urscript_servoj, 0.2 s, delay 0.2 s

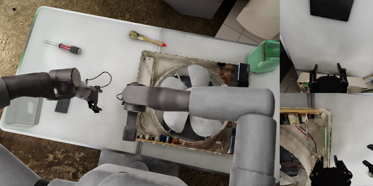R joints 84 3 -116 -91 -12 -1 62, 306 76 65, 9 7 -99, -4 100 6, 35. L joints -98 62 131 -114 132 -37 29, 294 215 69, 0 -26 -97, 98 20 -5, 70. Camera 159 20 1019, 20 4 -98, 19 -98 0
servoj([1.4651, 0.0499, -2.0174, -1.5927, -0.2096, -0.0090, 1.0773]) # right
rq_move(127) # right
servoj([-1.7091, 1.0883, 2.2930, -1.9938, 2.3077, -0.6416, 0.5106]) # left
rq_move(2) # left

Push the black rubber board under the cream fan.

servoj([1.5432, 0.0838, -1.9549, -1.6655, -0.1467, -0.0115, 1.1421]) # right
rq_move(125) # right
rq_move(1) # left
